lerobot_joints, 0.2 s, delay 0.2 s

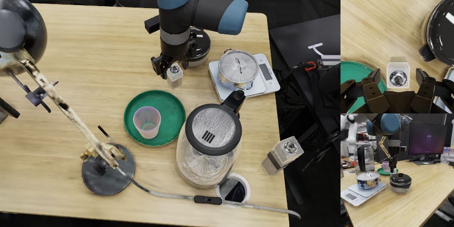R joints -193 -74 113 -130 -90 42, 537 14 76, 0 0 -100, -82 -58 0, 62. Camera 509 521 789, 4 -45 -89, -100 -7 -1
{"j1.pos": -192.9, "j2.pos": -74.1, "j3.pos": 113.5, "j4.pos": -129.5, "j5.pos": -90.0, "j6.pos": 41.9, "grip.pos": 73}

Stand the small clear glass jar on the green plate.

{"j1.pos": -192.9, "j2.pos": -75.3, "j3.pos": 112.6, "j4.pos": -127.5, "j5.pos": -90.0, "j6.pos": 41.9, "grip.pos": 0}
